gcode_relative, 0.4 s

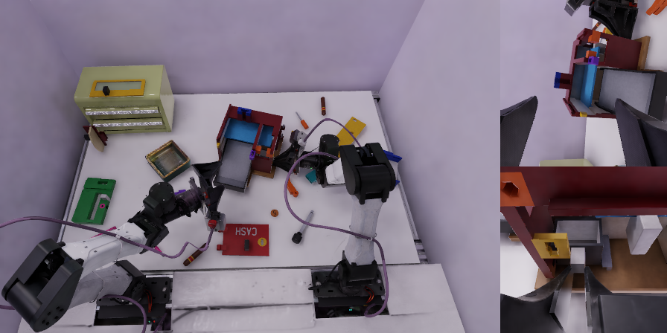R 407 -124 41, 29 95 -13, 96 -29 0, 14. L 266 53 189, 47 -88 -10, -31 -5 -95, 86. Camera -156 -6 958, 51 -3 -86, -4 -100 1

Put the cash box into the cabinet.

T1 G91 G1 X2.0 Y-3.6 Z0.5 A0.0 B-0.3 C-0.1 S32.5
T2 G91 G1 X0.0 Y0.0 Z0.0 A0.0 B0.0 C0.0 S86.8
